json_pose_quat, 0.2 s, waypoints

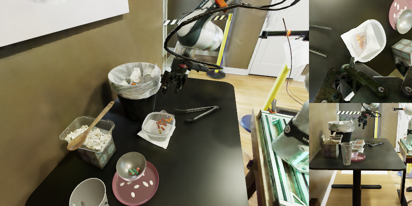R 529 -34 230, 20 35 -92, 42 81 40, 88. Camera 345 556 642, 33 -73 -60, -92 -38 -4
{"arm": {"position": [0.529, -0.034, 0.230], "rotation": [0.057, 0.231, 0.951, 0.198], "gripper": 0.088}}

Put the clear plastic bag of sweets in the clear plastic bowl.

{"arm": {"position": [0.491, -0.043, 0.256], "rotation": [0.032, 0.240, 0.961, 0.136]}}
